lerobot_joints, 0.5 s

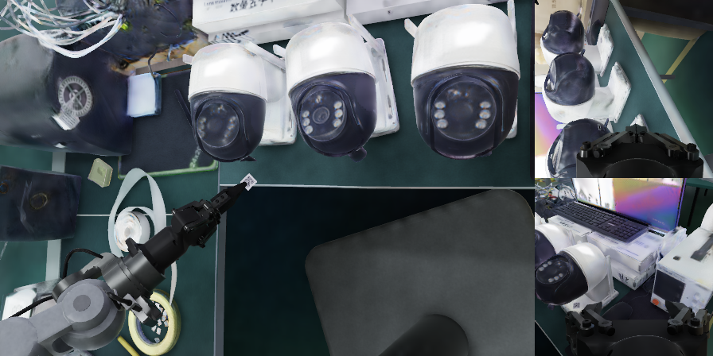R joints 83 -74 -87 116 3 -29 -78, 292 -448 190, 74 31 -60, 38 -92 -1, 89. L joints -5 -29 95 -107 37 7 -17, 368 69 70, 41 -77 -49, -23 43 -87, 0. Camera 209 -290 693, 22 44 -87, -27 -83 -49
{"right_j1.pos": 82.7, "right_j2.pos": -74.4, "right_j3.pos": -86.7, "right_j4.pos": 115.8, "right_j5.pos": 3.5, "right_j6.pos": -28.6, "right_j7.pos": -78.3, "right_grip.pos": 100, "left_j1.pos": -5.0, "left_j2.pos": -29.3, "left_j3.pos": 95.4, "left_j4.pos": -107.0, "left_j5.pos": 36.8, "left_j6.pos": 7.1, "left_j7.pos": -16.7, "left_grip.pos": 1}

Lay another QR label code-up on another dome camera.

{"right_j1.pos": 82.7, "right_j2.pos": -74.4, "right_j3.pos": -86.7, "right_j4.pos": 115.8, "right_j5.pos": 3.5, "right_j6.pos": -28.6, "right_j7.pos": -78.3, "right_grip.pos": 100, "left_j1.pos": -0.7, "left_j2.pos": -33.8, "left_j3.pos": 94.3, "left_j4.pos": -105.7, "left_j5.pos": 36.0, "left_j6.pos": 12.4, "left_j7.pos": -19.5, "left_grip.pos": 0}
